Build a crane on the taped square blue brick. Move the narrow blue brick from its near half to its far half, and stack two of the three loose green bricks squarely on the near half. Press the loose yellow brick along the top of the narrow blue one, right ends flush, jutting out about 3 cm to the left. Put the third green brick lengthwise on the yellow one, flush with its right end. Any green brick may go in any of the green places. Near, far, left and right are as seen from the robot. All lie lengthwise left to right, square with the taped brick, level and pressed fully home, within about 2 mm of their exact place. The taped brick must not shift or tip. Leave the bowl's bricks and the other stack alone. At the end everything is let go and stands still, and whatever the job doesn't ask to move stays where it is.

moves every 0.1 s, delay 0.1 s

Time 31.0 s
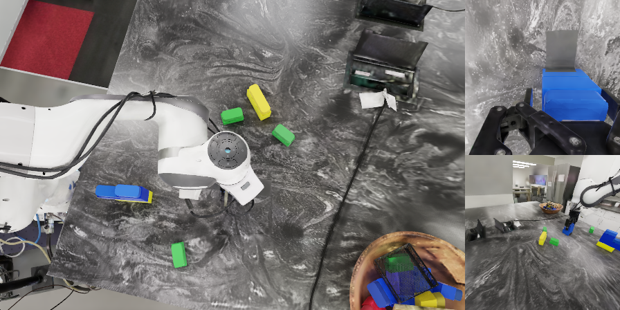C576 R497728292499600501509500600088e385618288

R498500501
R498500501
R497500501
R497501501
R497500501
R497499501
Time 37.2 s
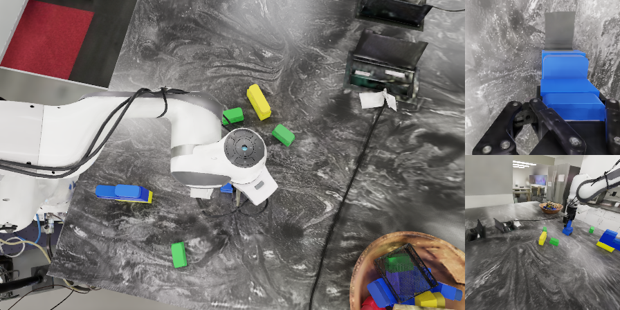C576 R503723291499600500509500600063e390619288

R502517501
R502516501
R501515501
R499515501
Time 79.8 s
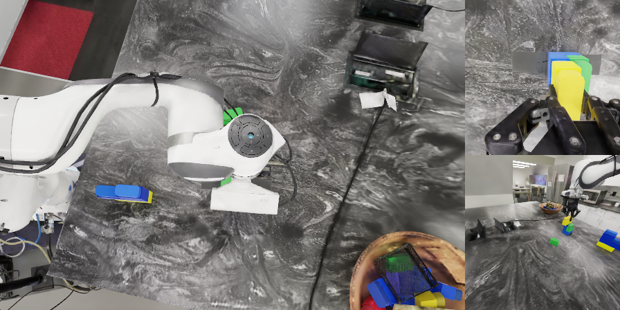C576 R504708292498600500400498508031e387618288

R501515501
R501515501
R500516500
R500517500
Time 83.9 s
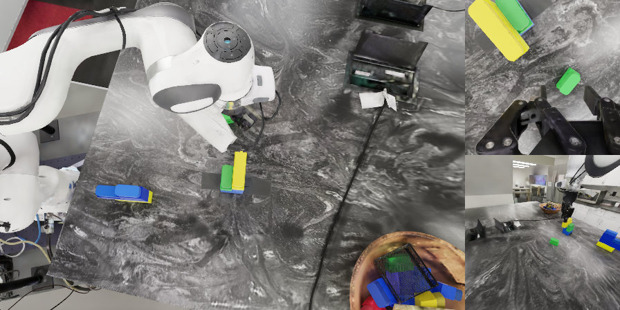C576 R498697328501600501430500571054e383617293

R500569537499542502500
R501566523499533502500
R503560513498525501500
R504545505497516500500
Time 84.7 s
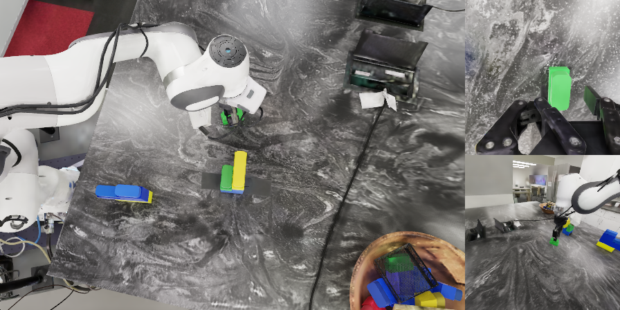C576 R496726341499600503475497597054e392620296

R504503498497500499500
R503503498497500500500
R502503498496500500500
R502503499497499500500
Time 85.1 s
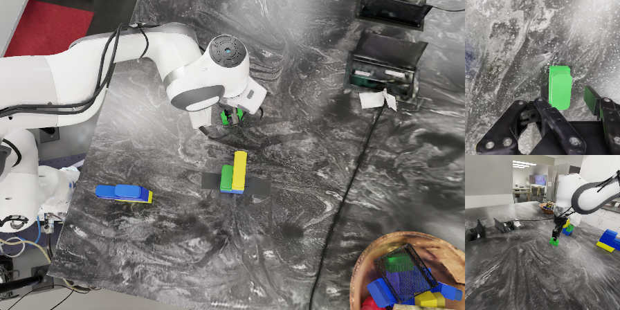C576 R497726341500600502475498597054e392620296

R502503500
R502502500
R502500500
R502499500
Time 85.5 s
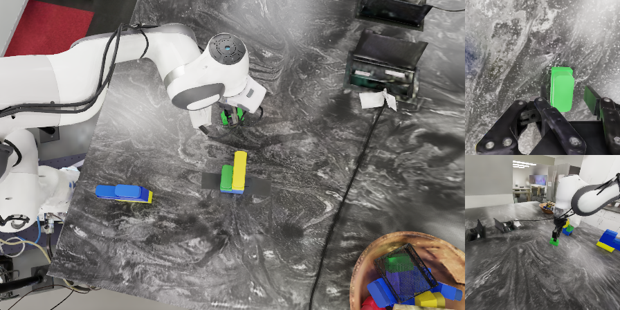C576 R497727340500600500474500597054e393620296

R502498501
R501498500
hold
hold
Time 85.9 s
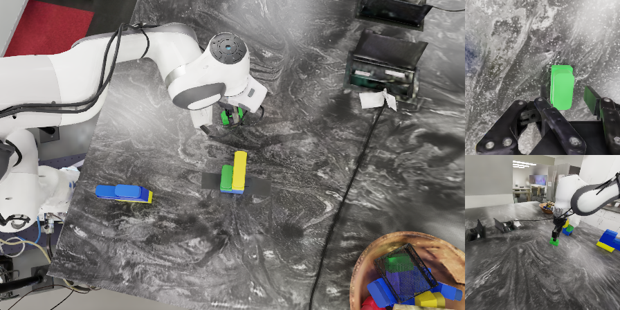C576 R497727341500600500474500597054e393620296

hold
hold
hold
hold
hold
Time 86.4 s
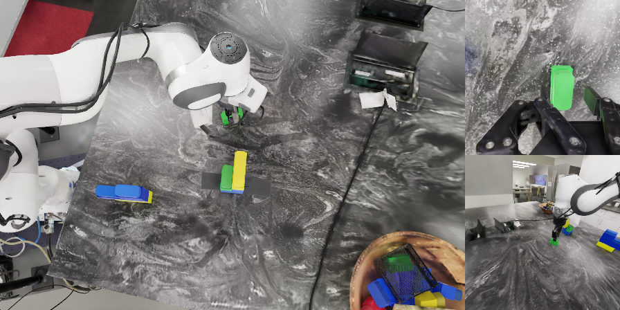C576 R497727341500600500474500597054e393620296

hold
R502508501
R504515502
R506524502
R509530504
R510528504
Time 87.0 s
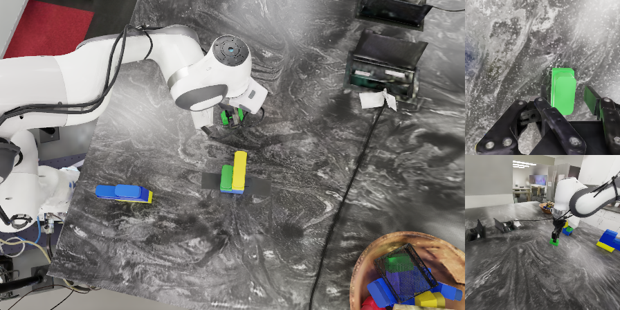C576 R497730340498600500474500597054e395621296

R509524504
R507515503500501498460
R506507502500501498460
R505501502501501498462
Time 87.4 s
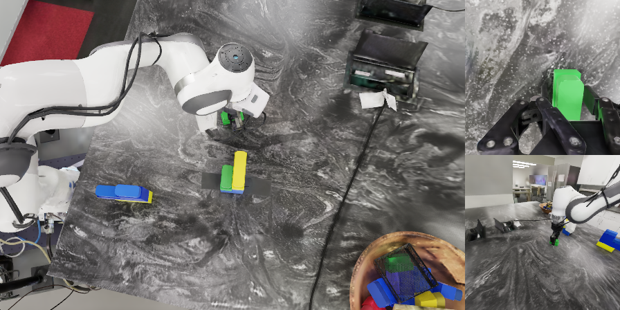C576 R498737341497600499474500597046e399623297

R505499503501500497471
R504499502501500497481
R503500502501500498482
R501501501500500498482
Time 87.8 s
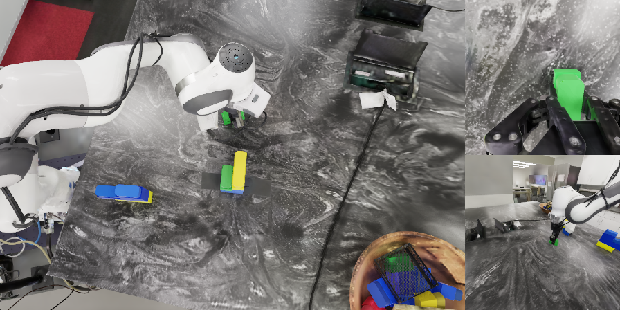C576 R499737341498600500474500597031e400623297

R500501500500500499482
hold
R499501499
R498501499
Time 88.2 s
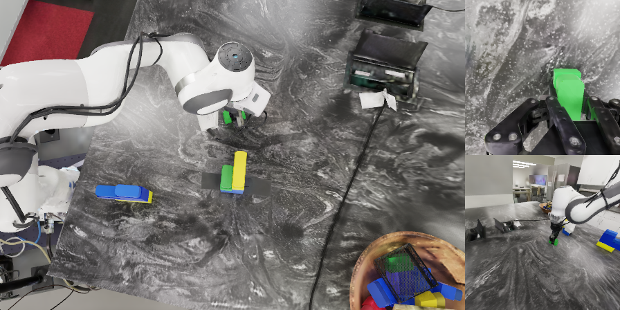C576 R500737342499600500474500597031e400623297

hold
R499490499
R499480499
R499459496500492500490
R498439493500485500490
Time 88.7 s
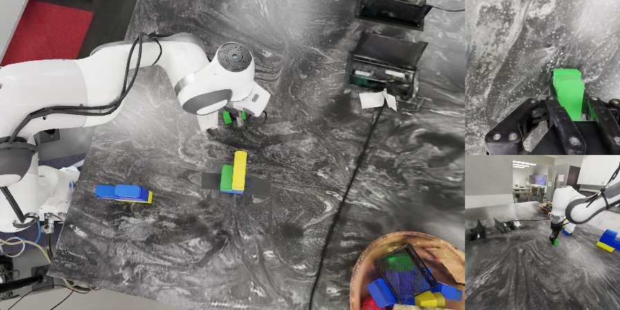C576 R500736342500600500474500597031e399623297

R496423483500475501490
R494415474500468501490
R492418462501461502490
R491424454502457503490
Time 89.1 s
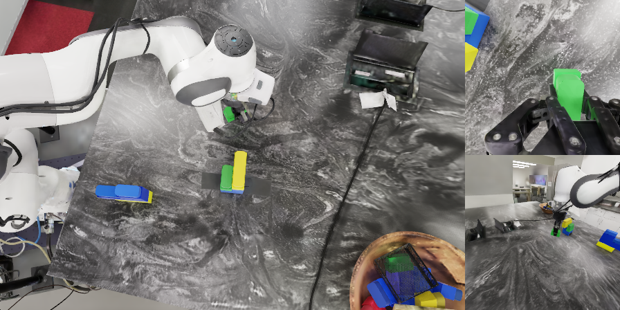C576 R501716337502600498452503588031e392620295

R491435446503454504490
R491443441503453504490
R493456436503453504490
R495465433504454503490
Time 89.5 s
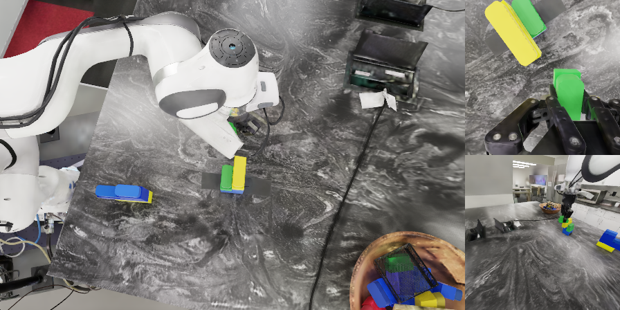C576 R500697318502600496419504558031e383617292

R499484437504460503490
R502499442504465503490
R505515460504472503490
R507526475504478503490
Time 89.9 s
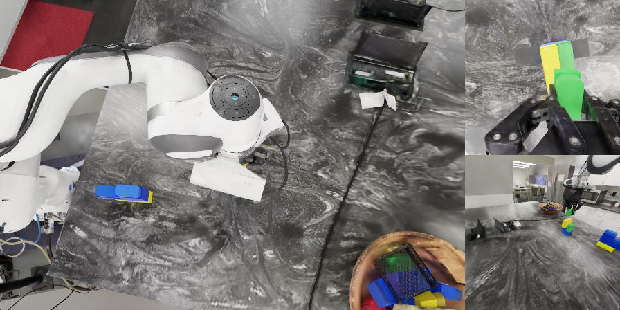C576 R501693296501600496403502524031e381617289

R509528492504485502490
R510525502504491501490
R508515506504494500490
R505506506504496500490
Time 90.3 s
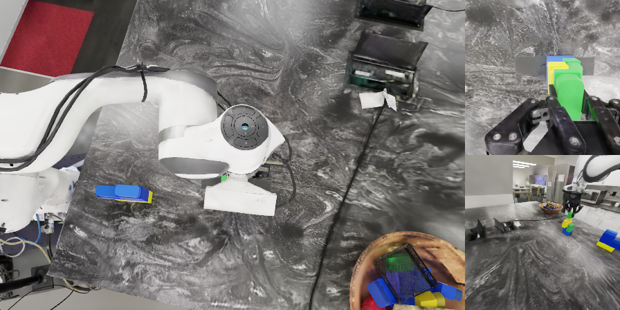C576 R503701290499600497401500511031e384617288

R503500506504497500490
R502498506504497499490
R502497506504497499490
R502497506504497499490
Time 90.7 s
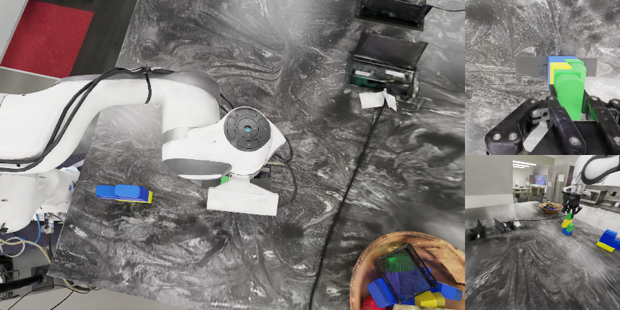C576 R504702290499600497400500510031e385617288

R501498505503498500490
R500498503
R500498502
R500498501
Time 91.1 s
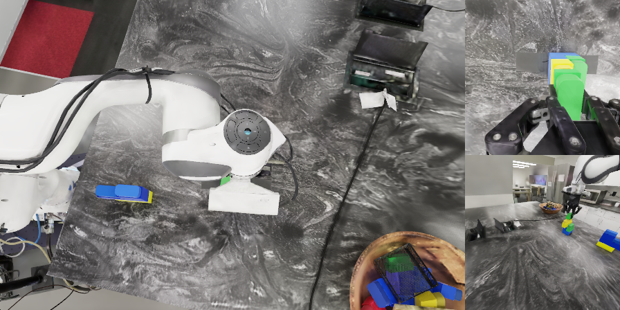C576 R504702291500600499400500508031e385617288

R500498501
hold
hold
hold
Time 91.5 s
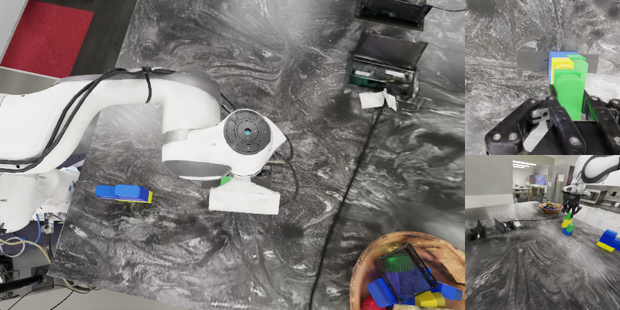C576 R504702292500600500400500507031e385617288

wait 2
R499503498
R500506497
R500508497
R500511498
R499514499
R500516500
R501516500
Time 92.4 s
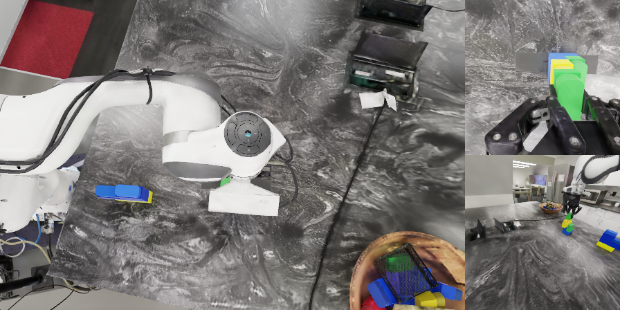C576 R504703291499600500400499508031e385618288

R502516500
R502516500
R502516500
R501516500
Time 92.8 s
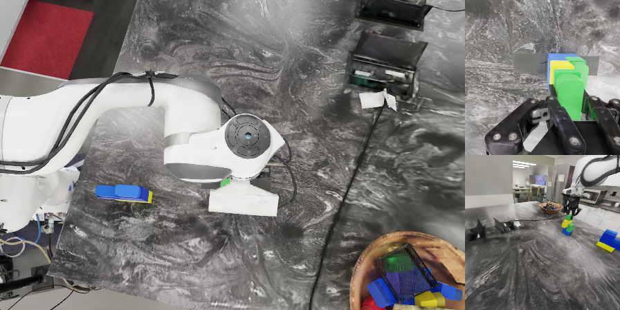C576 R503705291499600500400499508031e386618288

R501517500
R500518500
R500518500
R500516500
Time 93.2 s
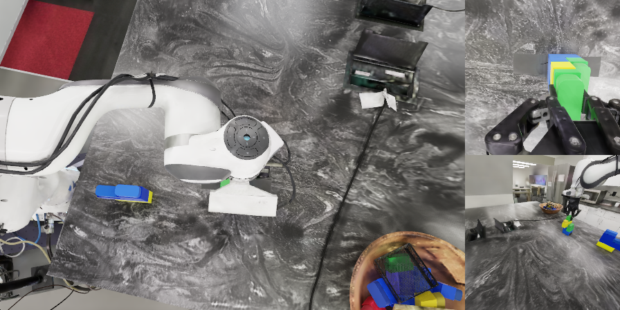C576 R503707291499600500400499508031e386618288

R500513500
R501510500
R500510500
R500510500
